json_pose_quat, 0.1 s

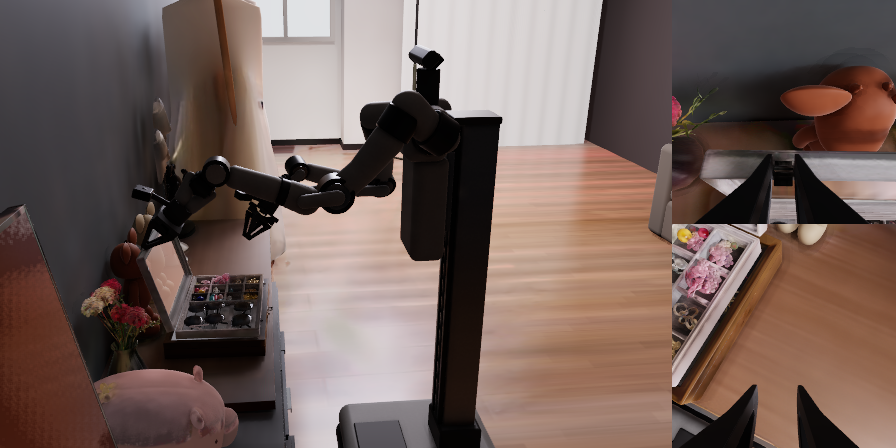R 515 -182 147, 59 27 -76, 41 -91 0, 25. L 738 187 275, 71 -1 -70, -3 -100 -1, 14. Base. Camera 439 1675 853, -10 -93 -34, -99 10 0
{"right": {"position": [0.515, -0.182, 0.147], "rotation": [0.073, -0.918, -0.198, -0.337], "gripper": 0.025}, "left": {"position": [0.738, 0.187, 0.275], "rotation": [0.002, 0.923, -0.014, 0.384], "gripper": 0.014}, "base": [0.000, 0.000, 0.000]}

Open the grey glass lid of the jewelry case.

{"left": {"rotation": [0.003, 0.923, -0.014, 0.384], "gripper": 0.009}}
